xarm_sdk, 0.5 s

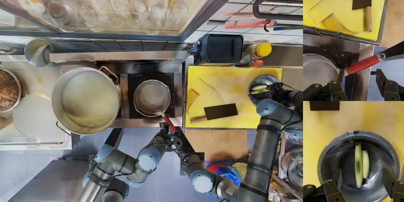R 489 -676 187, 0 0 -100, 98 18 0, 61. L 318 -115 270, 8 -37 -93, -98 -20 0, 50. Camera 594 3 1173, -14 -3 -99, 0 -100 3
right.set_servo_cartesian([489.1, -675.6, 187.2, 180.0, 0.1, 100.5])
right.set_gripper_position(593)
left.set_servo_cartesian([317.8, -114.7, 270.2, -179.9, -22.3, -78.7])
left.set_gripper_position(481)

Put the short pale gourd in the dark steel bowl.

finish()
